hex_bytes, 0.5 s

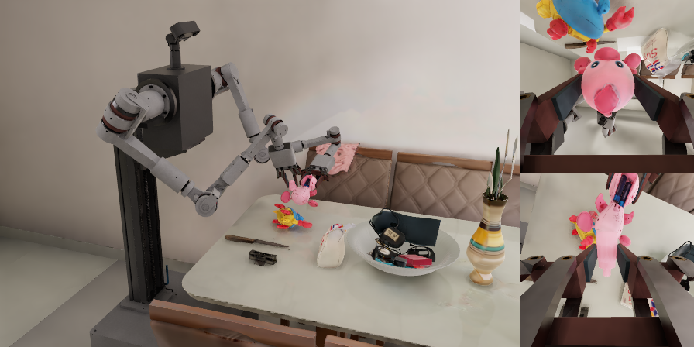R 122 693 1795, 28 88 39, 96 -23 -17, 27. L 201 754 1937, -46 29 -84, 87 0 -49, 64. Camera 926, 0 34 94, 100 0 0

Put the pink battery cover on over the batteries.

94289E8AE80E87E983BD9800800800800800800B82
